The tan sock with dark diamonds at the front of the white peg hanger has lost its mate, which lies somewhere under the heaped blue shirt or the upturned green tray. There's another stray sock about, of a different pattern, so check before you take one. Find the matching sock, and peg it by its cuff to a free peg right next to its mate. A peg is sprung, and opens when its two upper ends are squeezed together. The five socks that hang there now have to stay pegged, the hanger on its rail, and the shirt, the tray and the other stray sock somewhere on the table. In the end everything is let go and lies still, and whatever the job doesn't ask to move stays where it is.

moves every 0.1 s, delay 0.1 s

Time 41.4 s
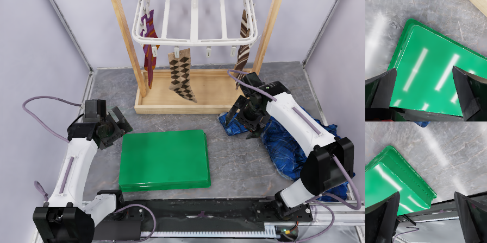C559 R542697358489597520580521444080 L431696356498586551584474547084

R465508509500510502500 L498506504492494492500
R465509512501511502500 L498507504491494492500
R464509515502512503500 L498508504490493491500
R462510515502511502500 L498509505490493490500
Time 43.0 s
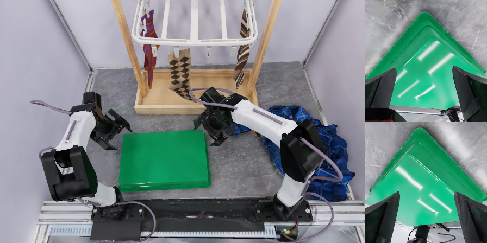C559 R512710359484596521567527431080 L428713360512597520566477572084

R495518505500503497500 L500498499496497496500
R497517504500502496500 L501497498497497496500
R499515503500502496500 L501495498497498497500
R501513503500502496500 L501494499498498497500
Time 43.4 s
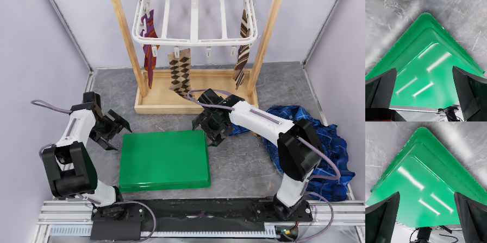C559 R510712360483596521566527430080 L428714360514597518564478574084

R502513503500502496500 L500493499498498498500
R503513503499502496500 L500494498498498498500
R502512503499502496500 L500495498
R502511502499502496500 L501497498
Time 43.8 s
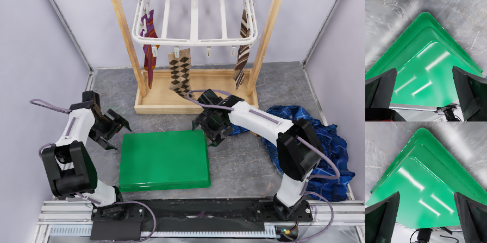C559 R510713360484596522566527430080 L427713361515597517563477575084

R501507502 L501499498
hold
R500498501
R500498501
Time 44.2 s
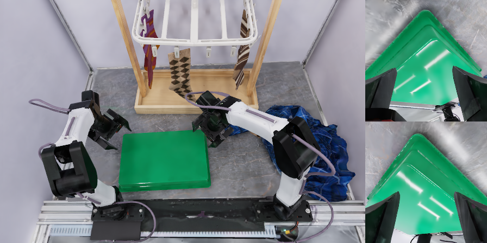C559 R511715360487597521566524429080 L428712360515597516562478575084

R499498501
R499498500
R499498501
R499498500
R499498501
R499498500
R499498500
R499498501
R499498501
R499498500
R499498500
R499498500
R499498500
R499498500
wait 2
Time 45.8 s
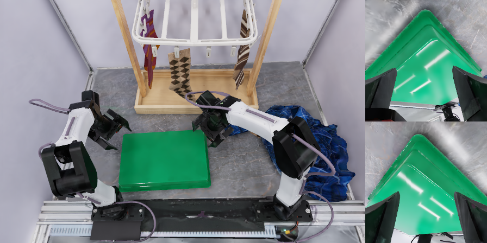C559 R511715361487597521566524429080 L428712360515597516562478575084

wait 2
R499505501499499501500 L500507499
R497511502498499501500 L500514498
R495517503496499502500 L501521497
R494521504496500502500 L501526495
R495516504497500502500 L501523495
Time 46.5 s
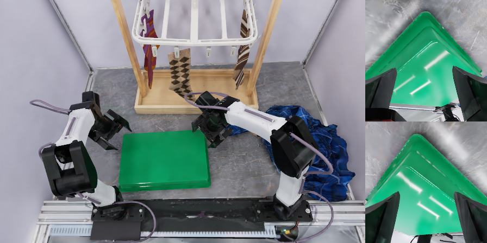C559 R510717360487597520566523429080 L428713360515597517562477575084

R493511505498499503500 L503519497
R492509505499499503500 L504516499
R493507504 L504514498
R491506504 L507512497
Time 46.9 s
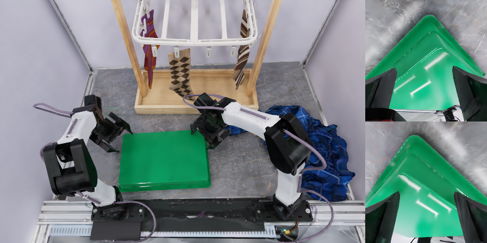C559 R509721360487598516567521428080 L428718360515597516561477576084

R490502504 L509510497
R490502505 L511509496
R488502504 L512509496
R486503502 L512508496
